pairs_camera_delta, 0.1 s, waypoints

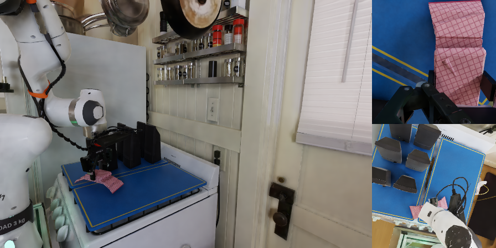R -358 210 792, 0 98 18, -37 17 -91, 60. Camera 444, 3 -98 -17

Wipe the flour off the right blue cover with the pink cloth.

position x=-59 y=-25 z=+16 rotation rx=-0.5 ry=+5.8 rz=+2.5 grip=-41
